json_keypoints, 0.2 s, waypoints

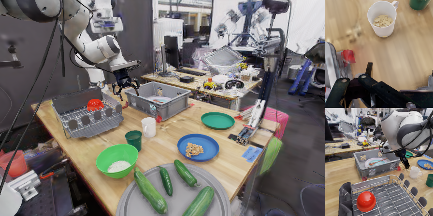R 568 271 171, 4 -49 -87, -99 12 -11, 88. Camera 235 -523 502, 51 75 -43, 81 -58 -5
{"arm": {"points": [563.9, 329.6, 275.6, 621.7, 264.7, 176.8, 514.8, 277.3, 165.3]}}

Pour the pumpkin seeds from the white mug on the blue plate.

{"arm": {"points": [581.4, 308.2, 221.0, 638.4, 223.7, 137.7, 530.0, 222.4, 135.4]}}
